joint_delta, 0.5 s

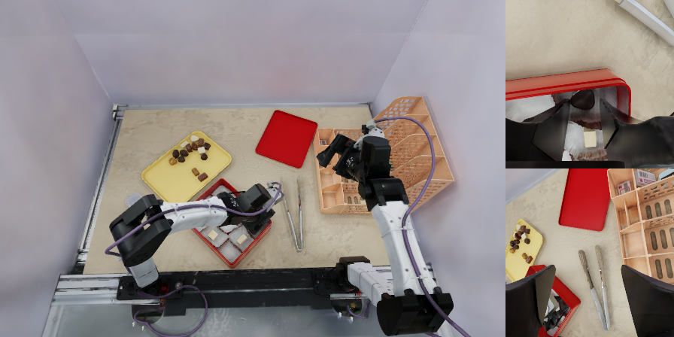R joints 2 57 59 -35 -5 27, 309 -261 251, 82 11 -56, -17 -89 -42, 87. L joints -60 101 60 -18 -2 -9, 197 -29 37, 27 -42 -87, -77 -63 6, 41. Camera -144 10 979, 51 -3 -86, -3 -100 2

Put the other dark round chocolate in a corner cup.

L516438658271505505499
